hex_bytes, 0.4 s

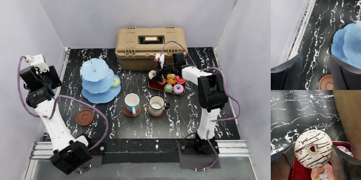R 96 854 619, -87 43 24, 26 -3 97, 62. L -427 662 458, -27 48 84, 95 -1 31, 49. Camera 947, -2 86 51, 100 3 0

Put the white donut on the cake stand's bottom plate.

A3E54B7F16E48498AA668800800800800800800724
